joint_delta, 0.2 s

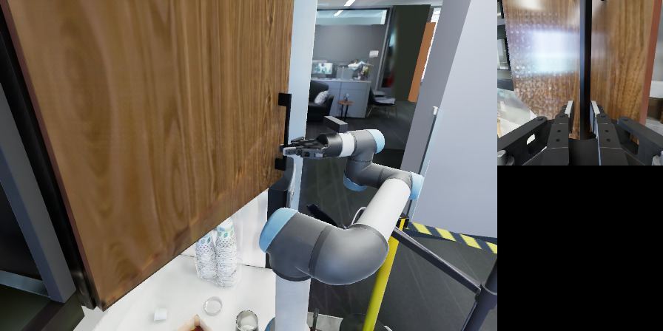R joints -291 -93 90 -177 53 0, 203 -261 723, 85 53 0, 53 -85 0, 20. Camera 88 483 1016, 27 -87 -42, -95 -30 0

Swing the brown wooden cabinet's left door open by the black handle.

R431475524503556499501
